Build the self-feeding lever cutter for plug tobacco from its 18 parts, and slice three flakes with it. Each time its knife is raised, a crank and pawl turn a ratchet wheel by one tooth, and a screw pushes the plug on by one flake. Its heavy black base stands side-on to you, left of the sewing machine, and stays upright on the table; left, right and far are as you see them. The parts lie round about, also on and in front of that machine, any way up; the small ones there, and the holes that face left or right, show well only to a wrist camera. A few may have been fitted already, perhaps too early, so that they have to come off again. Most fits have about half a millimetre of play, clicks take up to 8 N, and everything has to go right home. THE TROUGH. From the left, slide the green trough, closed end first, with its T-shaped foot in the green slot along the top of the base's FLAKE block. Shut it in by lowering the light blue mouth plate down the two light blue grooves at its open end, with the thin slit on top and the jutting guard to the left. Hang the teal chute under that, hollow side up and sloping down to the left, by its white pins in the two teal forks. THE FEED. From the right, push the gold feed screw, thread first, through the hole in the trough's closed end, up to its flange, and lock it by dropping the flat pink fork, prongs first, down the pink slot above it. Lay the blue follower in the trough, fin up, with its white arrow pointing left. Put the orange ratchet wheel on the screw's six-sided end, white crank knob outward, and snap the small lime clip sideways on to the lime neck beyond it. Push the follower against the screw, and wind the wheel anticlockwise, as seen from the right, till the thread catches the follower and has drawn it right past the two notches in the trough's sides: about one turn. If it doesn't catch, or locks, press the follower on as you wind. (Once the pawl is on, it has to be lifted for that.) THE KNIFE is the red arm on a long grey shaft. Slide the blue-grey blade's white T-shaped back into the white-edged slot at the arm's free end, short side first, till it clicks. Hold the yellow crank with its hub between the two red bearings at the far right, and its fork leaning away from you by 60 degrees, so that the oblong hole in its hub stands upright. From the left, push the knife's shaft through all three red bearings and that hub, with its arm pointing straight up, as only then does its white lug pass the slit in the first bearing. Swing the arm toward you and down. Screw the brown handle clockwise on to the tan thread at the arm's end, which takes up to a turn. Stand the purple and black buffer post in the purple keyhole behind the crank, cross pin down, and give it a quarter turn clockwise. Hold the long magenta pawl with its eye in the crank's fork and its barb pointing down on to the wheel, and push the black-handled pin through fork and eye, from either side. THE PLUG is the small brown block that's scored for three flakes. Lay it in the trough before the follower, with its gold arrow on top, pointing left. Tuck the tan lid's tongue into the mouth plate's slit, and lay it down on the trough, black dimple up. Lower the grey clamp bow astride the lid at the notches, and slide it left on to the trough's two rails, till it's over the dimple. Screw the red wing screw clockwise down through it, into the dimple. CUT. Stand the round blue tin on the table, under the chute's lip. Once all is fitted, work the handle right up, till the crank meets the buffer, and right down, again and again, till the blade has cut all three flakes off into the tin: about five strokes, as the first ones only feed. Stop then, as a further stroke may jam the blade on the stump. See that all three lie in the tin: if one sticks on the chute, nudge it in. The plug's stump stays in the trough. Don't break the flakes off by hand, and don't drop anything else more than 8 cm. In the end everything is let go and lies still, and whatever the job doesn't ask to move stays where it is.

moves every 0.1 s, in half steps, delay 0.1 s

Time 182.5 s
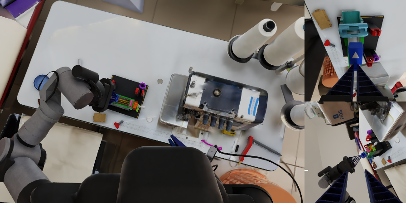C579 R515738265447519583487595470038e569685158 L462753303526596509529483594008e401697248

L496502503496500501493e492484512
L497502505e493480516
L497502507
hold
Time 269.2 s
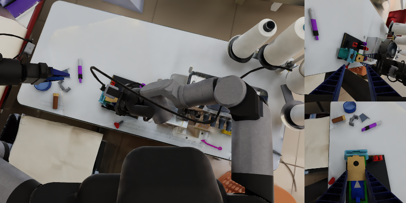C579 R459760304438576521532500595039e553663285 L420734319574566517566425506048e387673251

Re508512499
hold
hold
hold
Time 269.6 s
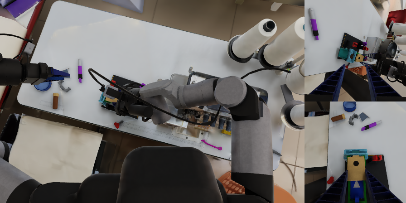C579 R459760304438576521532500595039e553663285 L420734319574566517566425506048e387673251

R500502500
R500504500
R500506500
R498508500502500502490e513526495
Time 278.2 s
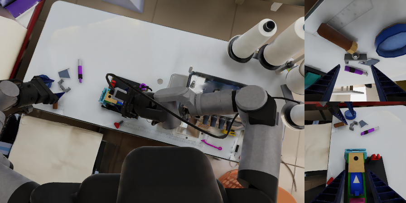C579 R462759304430567524531499595050e567676280 L395782320533589532431500572071e387682244

hold
hold
L504502497
L504502497
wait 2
L507512503
L509522506
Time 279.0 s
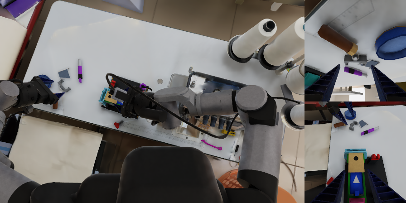C579 R462759304430567524531499595050e567676280 L396783320533589531430501572071e388683245

L507520507502500500500
L501514506
L501512508
L501510508
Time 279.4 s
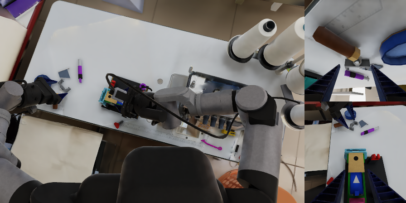C579 R462759304430567524531499595050e567676280 L398787320533589532431500572071e390686246

L501504506
L501504504
L501506506
L501508506
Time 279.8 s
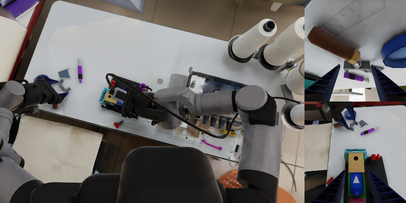C579 R462759304430567524531499595050e567676280 L398788321533589532431500572071e392687247

L501506506
L501504506
L499502504502500500460
L498500502500500500460
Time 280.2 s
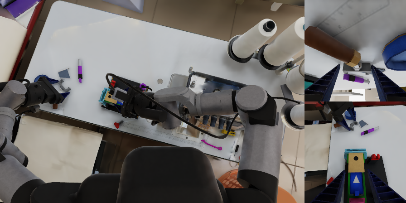C579 R462759304430567524531499595050e567676280 L399789322534589532431500572059e394689249

L498500500500500500460
L498500500500500500460
L498500500500500500460
L498500500500500500460
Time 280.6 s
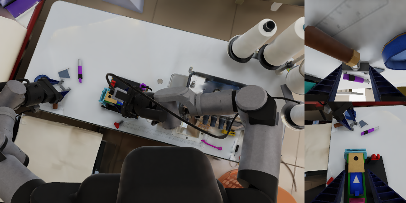C579 R462759304430567524531499595050e567676280 L399789322534589532431500572058e394689249

hold
hold
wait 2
R509496492e512500498
R531488478498502500500e537498491
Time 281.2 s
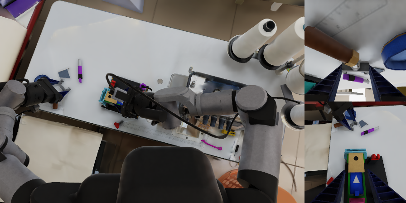C579 R463758303430567524531499595050e570676279 L399789322534589532431500572058e394689249

R554480460496504503500e564496482
R562470448497504505500e577494476
R553468447e570492473
R534474463496502503500e547494479
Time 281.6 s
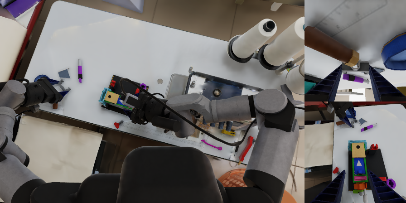C579 R473754297429566525534500594050e579675277 L399789322534589532431500572058e394689249

R513488483e521498490
R503498495
hold
hold
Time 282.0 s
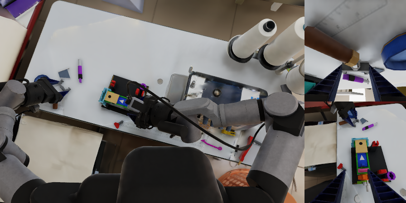C579 R476752293429566525535502594050e586675273 L399789322534589532431500572058e394689249

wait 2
R510504490e512508490
R539514468498504500500e540522466
R571524444494510501500e570532438
R586524425492514499500e580532418
R578516428494512499500e572522419
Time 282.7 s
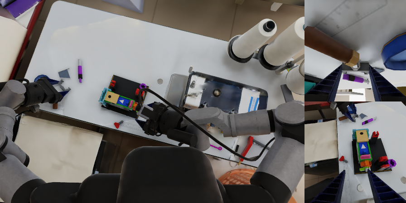C579 R489755284431566528540503591050e595678265 L399789322534589532431500572058e394689249

R547506448496508501500e546512443
R520502478e518504476
R503500493
hold
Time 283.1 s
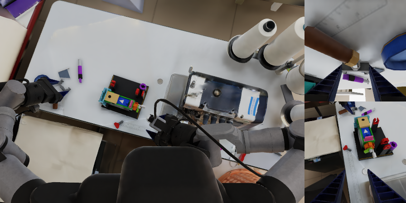C579 R495756278431567530544505590050e602681256 L399789322534589532431500572058e394688249

hold
hold
L502484498499506506490
L503470493496512513490
L508476490495524519490
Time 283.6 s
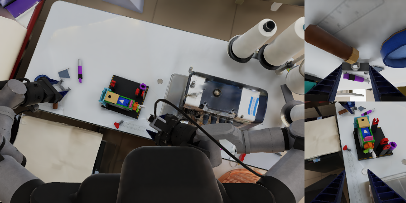C579 R495756278431566530544505590050e602681256 L398786321530591530433498574058e392686249

L514490489496530523490
L515492493497530525490
L513492492495530527490
L515492491495528527490
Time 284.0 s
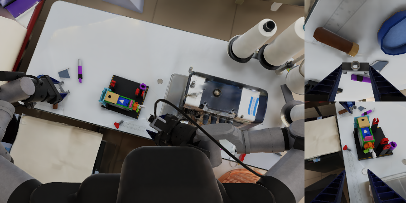C579 R495756278431567530544505590050e602681256 L400785319518596520451491587058e389678250

L515490491497528527490
L514492489497528527490
L516492489497528527490
L516494487497528529490
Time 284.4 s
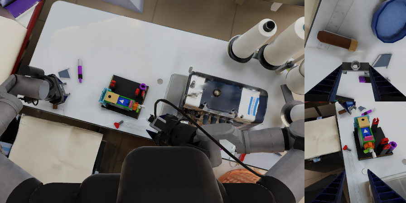C579 R495756278431567530544505590050e602681256 L401784316501599516471485595058e389673253

L516494487497528529490
L517494485499526529490
L519494484499526529490
L521496482499526529490
